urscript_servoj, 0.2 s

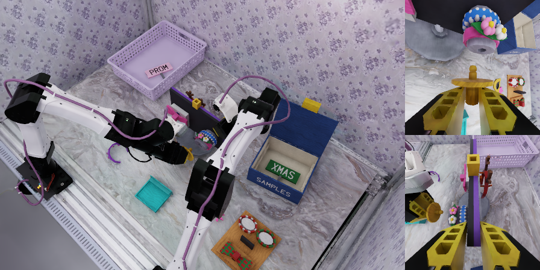R joints 12 130 127 -76 -45 -74, 441 -90 177, -1 72 -69, 100 0 -1, 18. L joints -54 103 69 -18 -10 -59, 307 -49 103, 52 -38 -76, 4 -88 47, 18. Camera -68 -481 1057, 42 38 -82, 67 -74 -1
servoj([0.2108, 2.2661, 2.2215, -1.3225, -0.7905, -1.2939]) # right
rq_move(204) # right
servoj([-0.9473, 1.7950, 1.2129, -0.3063, -0.1828, -1.0369]) # left
rq_move(206) # left

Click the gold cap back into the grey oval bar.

rq_move(206) # right
servoj([-0.9423, 1.8216, 1.2123, -0.2262, -0.1603, -1.0373]) # left
rq_move(255) # left
